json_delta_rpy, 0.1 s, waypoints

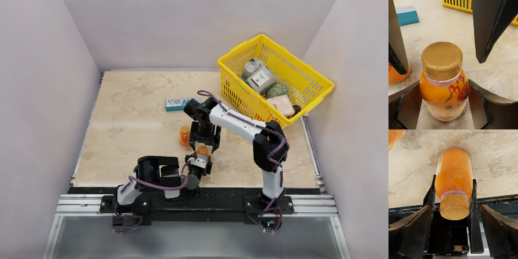R 218 -29 116, -2 0 -100, -16 -99 0, 70. L 207 -25 64, 95 -31 -4, -31 -95 1, 62. Camera -160 13 972, 48 0 -88, 0 -100 0

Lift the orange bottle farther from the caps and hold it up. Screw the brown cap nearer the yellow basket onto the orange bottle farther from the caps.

{"right": {"position": {"x": 2.0, "y": 2.3, "z": -2.4}, "rotation": {"roll": -0.6, "pitch": 0.0, "yaw": 7.8}, "grip": 0.68}, "left": {"position": {"x": -1.1, "y": 1.8, "z": -8.7}, "rotation": {"roll": 0.9, "pitch": 0.2, "yaw": -0.5}, "grip": 0.42}}
